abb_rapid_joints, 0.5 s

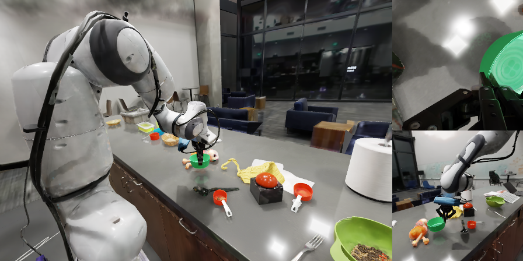R joints 10 2 10 -138 12 150 53, 500 191 98, 12 16 -98, 68 71 20, 3. Camera -14 -341 543, 65 69 -33, 71 -70 -8
MoveAbsJ [9.6,1.6,9.8,-138.1,12.0,149.9,53.2], vmax, fine, tool0;
g_MoveTo 3.3;

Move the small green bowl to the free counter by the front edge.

MoveAbsJ [13.3,-8.2,13.6,-149.7,14.7,154.4,58.7], vmax, fine, tool0;
g_MoveTo 0.0;
